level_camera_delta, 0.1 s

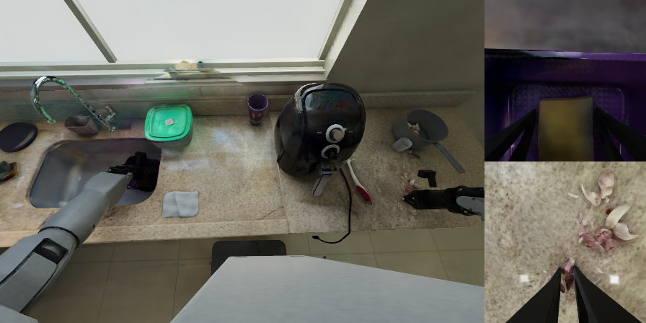R 660 712 163, -2 97 26, 100 2 2, 17. L -487 910 343, 6 92 40, 99 1 -16, 76. Base. Head 0 65. Camera 736, 1 91 41, 100 -1 0

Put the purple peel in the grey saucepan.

R514471507500503498483 L510491503501501499504 B500500500 E500500
